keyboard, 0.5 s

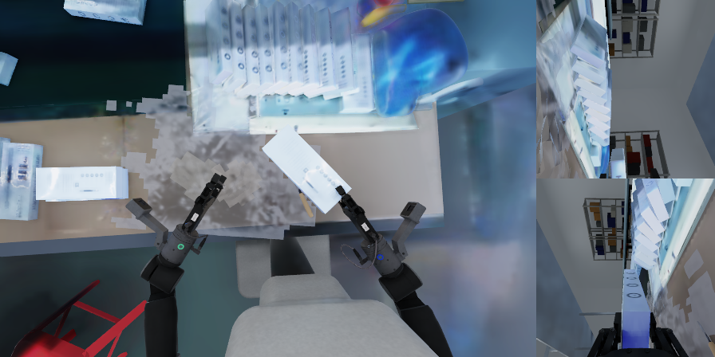R 176 572 -19, -56 5 83, 2 100 -5, 29. L -119 565 8, 52 0 85, 0 -100 0, 52. Camera 701, 0 100 2, 100 0 0

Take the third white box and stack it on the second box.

R> a131 f1 w45 i1 q12 x16 L> f1
